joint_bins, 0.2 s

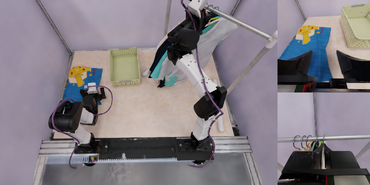R joints 26 107 112 55 72 -63, 435 -288 520, 56 -79 26, -82 -56 6, 6. L joints -5 94 9 75 -13 3, 355 314 60, 98 14 -16, 13 -99 -9, 91. Camera -145 0 937, 47 2 -88, -2 -100 -3

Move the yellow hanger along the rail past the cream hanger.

128 128 128 128 128 128 0 128 128 128 128 128 128 254
